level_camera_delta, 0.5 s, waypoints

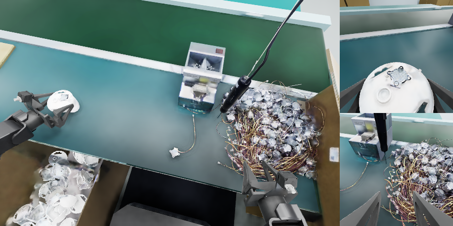R 227 486 59, -2 43 90, 100 -1 3, 48. L -397 563 296, 49 33 81, 86 -2 -52, 90. Camera 619, 0 92 40, 100 0 0

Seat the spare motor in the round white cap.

R501500499500500500501 L483500511502495500492
